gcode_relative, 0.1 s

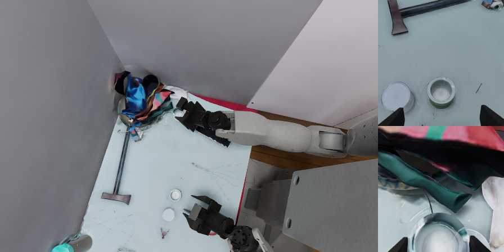R 551 -218 104, 77 -16 -62, -20 -98 1, 47. L 405 110 169, 79 -14 -60, -17 -99 0, 61. Camera 428 52 966, 8 -25 -96, -95 -30 0

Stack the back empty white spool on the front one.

T1 G91 G1 X-1.7 Y-3.5 Z-0.7 A0.3 B0.0 C-0.7 S2.3
T2 G91 G1 X0.0 Y0.0 Z0.0 A0.0 B0.0 C0.0 S61.6
